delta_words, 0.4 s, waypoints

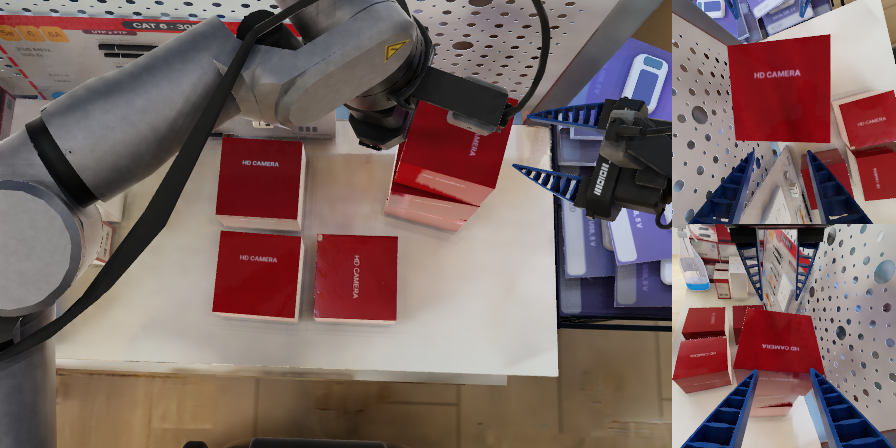R 211 715 229, -80 49 34, 29 -18 94, 51. L 74 708 264, 30 95 7, -30 17 -94, 51. Camera 994, 0 98 19, 100 0 0

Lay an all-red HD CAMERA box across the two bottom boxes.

R right 1 tipaway 0 close 1 L left 1 up 1 near 4 tipaway 0 close 1
